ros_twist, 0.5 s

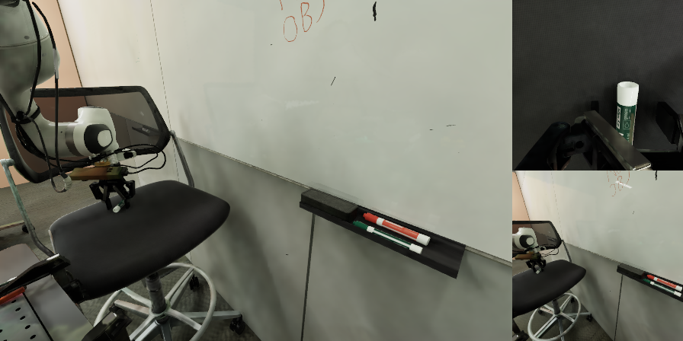R 443 449 -116, -1 1 -100, -67 74 1, 59. Camera 169 -375 306, 75 55 -38, 59 -81 -1

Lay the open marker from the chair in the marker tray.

twist: {linear: {x: 0.000, y: 0.000, z: 0.001}, angular: {x: 0.00, y: 0.00, z: 0.00}}
gripper: {position: 0.059}
